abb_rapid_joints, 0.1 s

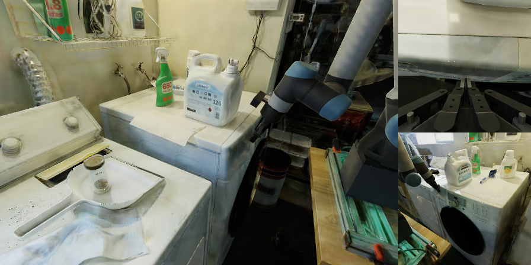R joints -195 -68 152 -195 -88 -11, 407 39 110, 36 -6 -93, -7 -100 3, 1. Camera 331 713 484, 36 -79 -49, -90 -43 3
MoveAbsJ [-194.9,-67.7,152.0,-195.4,-87.8,-10.7], vmax, fine, tool0;
g_MoveTo 1.3;

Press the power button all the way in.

MoveAbsJ [-202.5,-50.2,156.3,-221.3,-89.6,-21.2], vmax, fine, tool0;
g_MoveTo 0.1;
